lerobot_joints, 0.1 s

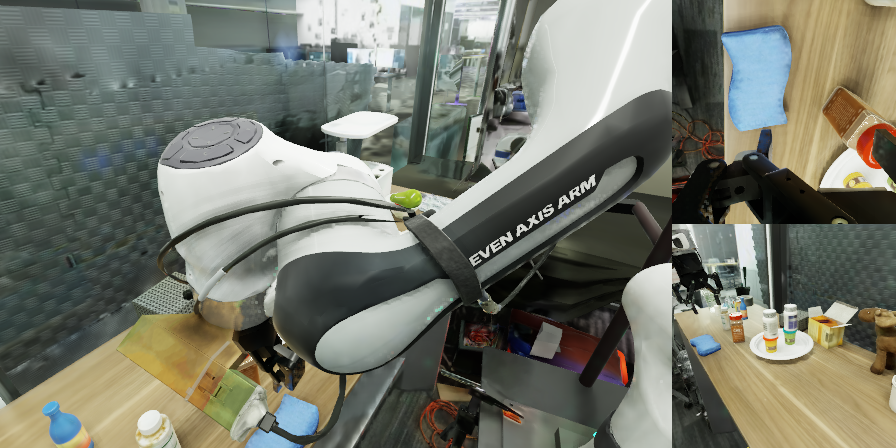R joints 29 2 -3 -121 -15 125 127, 526 207 135, 15 -16 -98, 99 -5 16, 70. Camera 301 429 530, 37 -79 -49, -90 -43 0
{"j1.pos": 28.6, "j2.pos": 2.0, "j3.pos": -2.8, "j4.pos": -121.2, "j5.pos": -15.2, "j6.pos": 125.4, "j7.pos": 127.1, "grip.pos": 85}

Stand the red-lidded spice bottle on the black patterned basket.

{"j1.pos": 28.7, "j2.pos": 14.2, "j3.pos": -2.7, "j4.pos": -105.5, "j5.pos": -18.2, "j6.pos": 114.6, "j7.pos": 121.4, "grip.pos": 85}
